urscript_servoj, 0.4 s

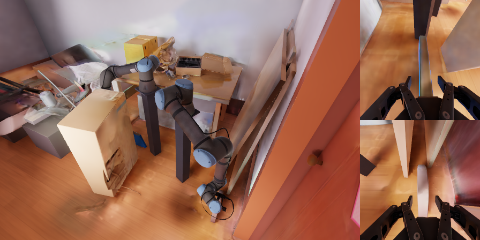R joints -184 -203 -66 -17 117 -121, -39 -658 151, 50 20 -85, 39 -92 1, 66. L joints 34 -197 -71 -34 99 187, -129 577 175, 16 -55 -82, -92 -38 7, 75. Camera -721 -981 1541, 53 58 -62, 74 -67 0
servoj([-3.2112, -3.5425, -1.1442, -0.2895, 2.0441, -2.1116]) # right
rq_move(63) # right
servoj([0.5924, -3.4317, -1.2436, -0.5949, 1.7296, 3.2703]) # left
rq_move(36) # left

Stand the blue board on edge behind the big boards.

servoj([-3.2204, -3.5156, -1.1725, -0.2919, 2.0425, -2.1222]) # right
rq_move(65) # right
servoj([0.5981, -3.4571, -1.2302, -0.5830, 1.7319, 3.2754]) # left
rq_move(159) # left
